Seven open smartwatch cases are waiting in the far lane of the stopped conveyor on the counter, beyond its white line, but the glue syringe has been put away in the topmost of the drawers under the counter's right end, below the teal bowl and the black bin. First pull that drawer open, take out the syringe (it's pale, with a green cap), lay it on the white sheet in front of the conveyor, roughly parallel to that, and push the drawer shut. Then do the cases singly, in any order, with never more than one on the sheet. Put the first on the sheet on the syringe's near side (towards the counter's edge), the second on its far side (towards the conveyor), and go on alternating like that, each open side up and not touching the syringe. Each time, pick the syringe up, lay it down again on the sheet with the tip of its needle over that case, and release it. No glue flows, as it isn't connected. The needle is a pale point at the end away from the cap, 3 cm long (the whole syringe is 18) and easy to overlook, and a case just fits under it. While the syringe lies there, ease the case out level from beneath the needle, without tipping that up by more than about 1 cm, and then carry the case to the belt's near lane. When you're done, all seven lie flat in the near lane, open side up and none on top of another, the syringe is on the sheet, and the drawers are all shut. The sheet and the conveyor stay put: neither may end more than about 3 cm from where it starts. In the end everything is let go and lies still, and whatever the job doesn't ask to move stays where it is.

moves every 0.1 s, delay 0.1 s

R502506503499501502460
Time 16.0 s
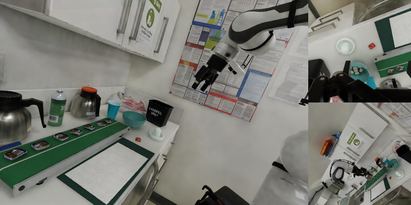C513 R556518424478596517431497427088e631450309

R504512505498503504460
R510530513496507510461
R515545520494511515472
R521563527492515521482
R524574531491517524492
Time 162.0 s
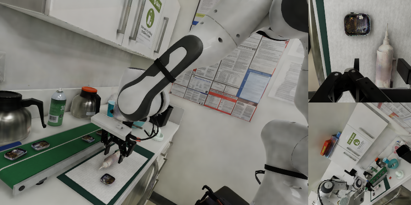C513 R487599380500600501408499539063e563455336

R496502518
R496502509
R498501504
R499500503
R499499502
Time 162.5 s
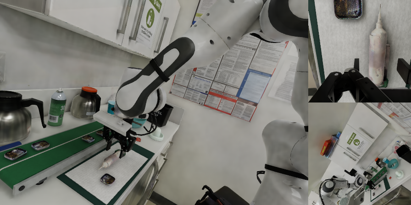C513 R487600386501600502408500539063e561457338

R499499502
R499499502
R500499503
R500500502
hold
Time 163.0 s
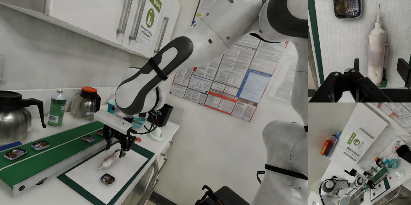C513 R486600386500600500408500538063e561457338

hold
hold
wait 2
R500506499
R500513500500501500500
R500521500
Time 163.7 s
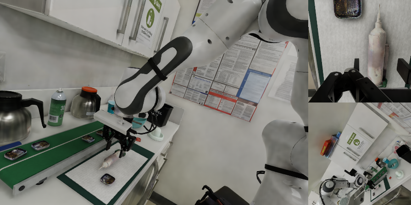C513 R487600386501600500408501538063e560458338

R498526501
R496525501
R495523502
R494518503
R495513504
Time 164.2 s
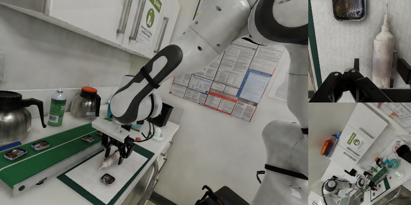C513 R487608385503600499408503539063e555461338

R495509504
R495506503
R495504502501500503460
R495503502501500503460
R496503502500500503460
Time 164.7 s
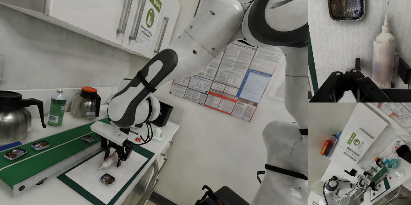C513 R487610386502600500408502539055e553463338

R498503501500500502460
R500505500500500502461
R503506499500500501472
R504499499500500500474
R504492499501500500474
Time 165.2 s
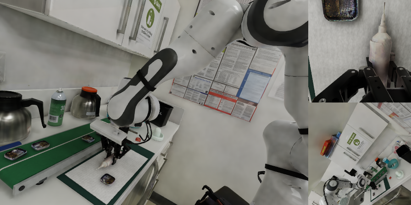C513 R485610386500600499408501539027e553463339

R512478496501500500474
R521465493501499500490
R534470488500498500490
R544479481
R540495481
R531506485
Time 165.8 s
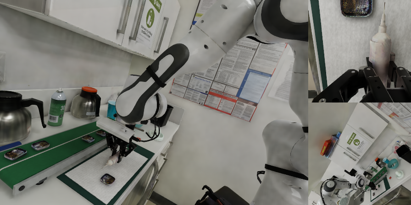C513 R492606385501600499407501538027e559458338

R518510491
R509511494
R503509496
R501508499
R501506500
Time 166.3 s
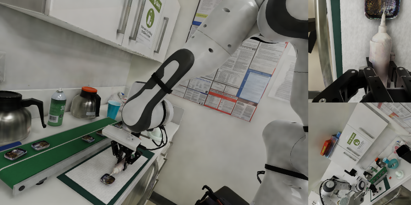C513 R498610382502600499407502537027e560458338

R501505501
R501505501
R501505501
R501505501
R501505501
R501505501
R501505501
R501505501
R501505501
R501501501502499501540
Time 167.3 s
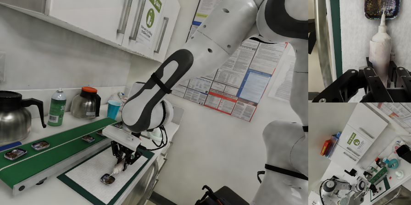C513 R498610382501600498407502538027e560458339

R501497500502499501540
R498497494502499501540
R496497488502499501537
R490495472502500501528
R486494459502502501518
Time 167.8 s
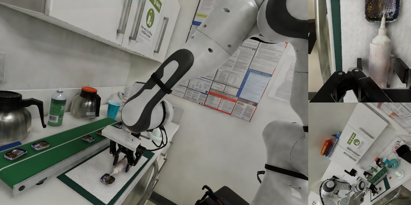C513 R497610381501600498407502537055e560458338

R485495454502503501509
R486496455502503501500
R490500466502503501500
R494504477502503501500
R497506486502502501500
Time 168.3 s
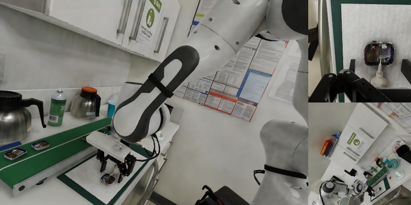C513 R491610365501600498407502538074e559458332

R498508491502502501500
R498507494502502501500
R498505495502503501500
R498504495
R499504496
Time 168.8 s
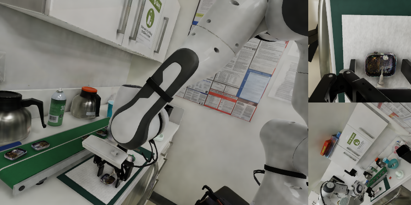C513 R490612362501600499407501538074e558459331

R499504496
R499504496
R499504496
R499504496
R500504496
R500504496
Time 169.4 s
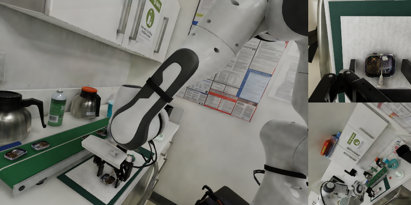C513 R490612362501600499408501539074e558459331

R500504496
R499500497501500500494
R498496498501500500494
R498496498501500500460
R500497497501500500460
R501498497500500499460
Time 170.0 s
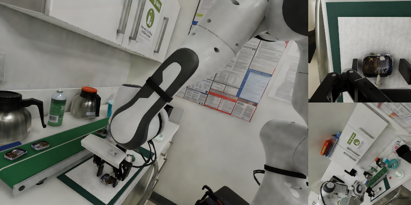C513 R489611362499600499408500539063e558459331

R503500498501500499460
R504502499501501499460
R504503499501501499460
R501499494501501499460
R499496489501501499460
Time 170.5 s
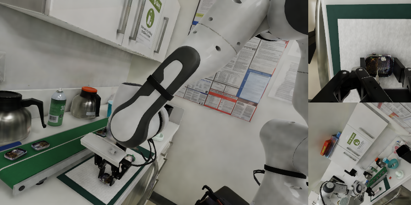C513 R488610361499600499408500539046e558458331

R495496479
R491496469
R488489468
R486481473
R480460486
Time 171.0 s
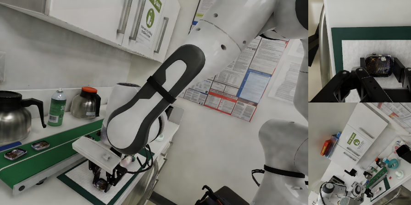C513 R486610353499600499408499539046e559458328

R475441496
R462442522500500499490
R452451543
R446467561
R442482571501498498490
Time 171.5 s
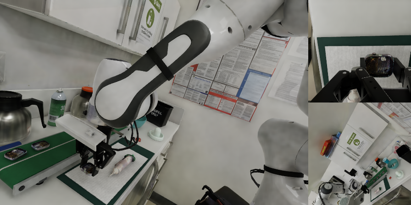C513 R472595355498600499408498540046e561457328

R444493568501497497490
R445499560501497497490
R453506544500497497490
R460510533500497498490
R472513521
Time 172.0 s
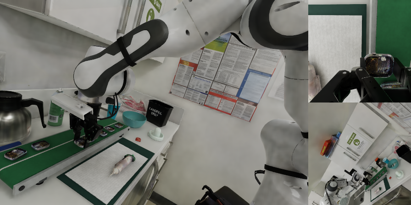C513 R455592377499600501408499538046e549466334

R480514514
R488512508
R492508505
R495504504
R496502503
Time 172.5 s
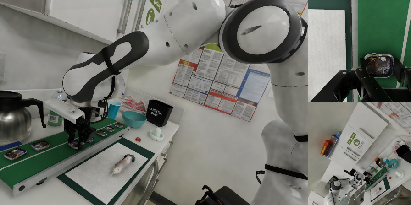C513 R449599381500600501407499537046e542474336

R497500503
R497502503
R497503503
R497505503
R497505503
R497505503
R497505503
R497505503
R497505503
R497505503
R497505503
R497505503
R498501502499500499517
R499497502499500499517
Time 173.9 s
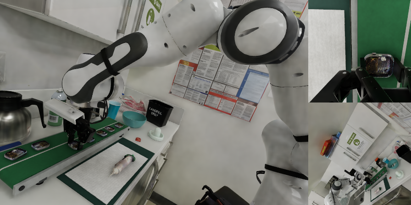C513 R449600381500600501407500537046e542474336

R499492501499500499517
R499486501499500500510
R491475496
R484466491499501499500
R466470481499503499500
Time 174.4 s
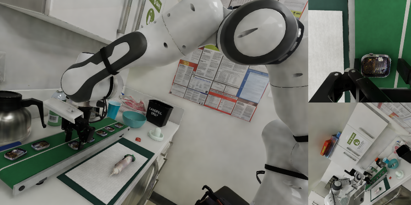C513 R447598381499600500407499537063e541475336

R451479473500505499500
R446490472500506499500
R445501476501505498500
R457505486501505498500
R467505493502504498500
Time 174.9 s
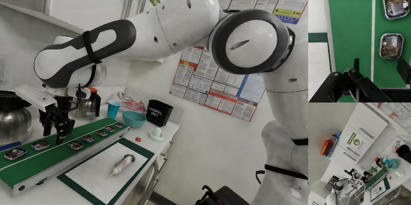C513 R431592370498600499408499540063e538481334

R480501499501503498500
R488497502501503498500
R494493504500503498500
R497492505
R499492505
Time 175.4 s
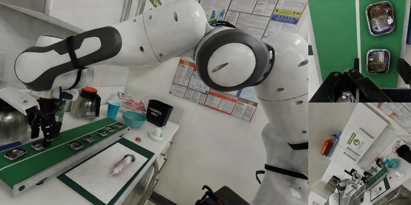C513 R425595368499600500409500541063e533488334

R500493505
R500494504
R500496503
R501499502
hold
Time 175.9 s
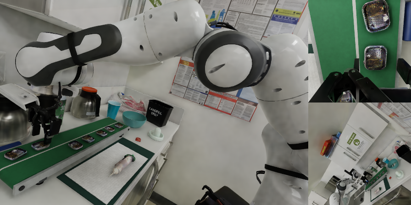C513 R424593369500600499410501543063e533489335

hold
hold
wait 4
R500504499501499500500
R499509499
R499514500501498501500
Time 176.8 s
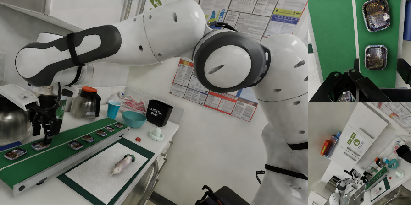C513 R425594369501600499410501543063e533489335

R498518501
R497518502501497501500
R496516501501497502500
R495513501501497502500
R494510501500497502500
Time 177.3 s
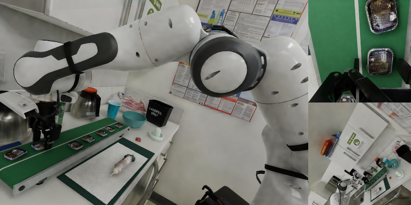C513 R426599369502600500410502543063e532491334

R494507501500497502500
R494505501500497503500
R494505501500497503460
R494505501500497503460
R496506500500497502460
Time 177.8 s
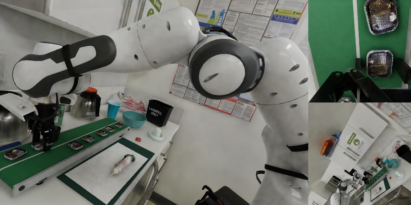C513 R425600369501600501410501543055e531492334

R499507499499497501460
R501502499499497500461
R501495499499497500461
R511480499499498500461
R522465499
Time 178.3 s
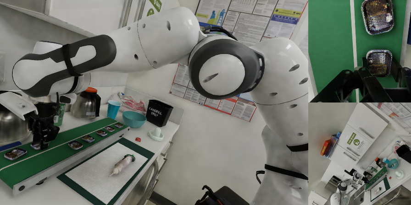C513 R424599370500600501409500541039e532491334

R549467499
R576474499499498500490
R597485498
R609493495499497500490
R615499492499497500490
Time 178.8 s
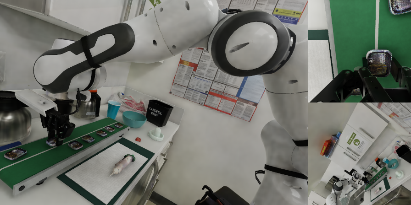C513 R438594372500600501408500540039e539479333

R616502490498496500490
R598511489498497501490
R579518490498497502490
R556525492
R533527493
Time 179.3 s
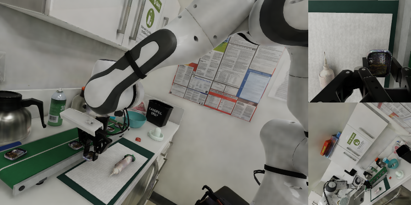C513 R470601372502600501407502538039e552463332

R515521493499499503490
R505517494499500503490
R501513497499500503490
R499510499499500503490
R499507499499500503490
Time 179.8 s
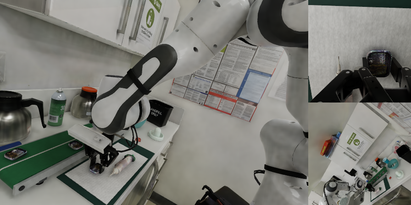C513 R476609371503600501407502536039e551464332

R499506500499501503490
R499506500499501503490
R499506500499501503490
R499506500499500503490
R499506500
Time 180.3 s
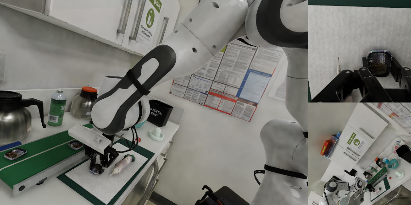C513 R476610371503600501407502536039e551464332

R499506500
R499505500
R499506500
R499506500
R499501500500501503517
R499497500500501503517
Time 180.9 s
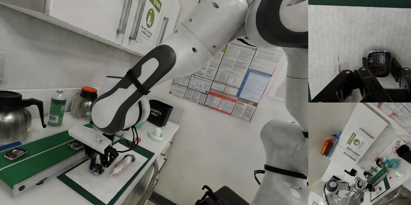C513 R476610371503600500407502536039e551464332

R499492500500501503517
R500487500500501503510
R505473502
R510460505
R532461514
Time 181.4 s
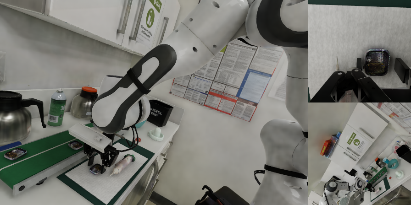C513 R476609371502600501407501536056e551464332

R554468520499503501500
R565478520498503500500
R565485519498502500500
R549488512
R535489507499500503500
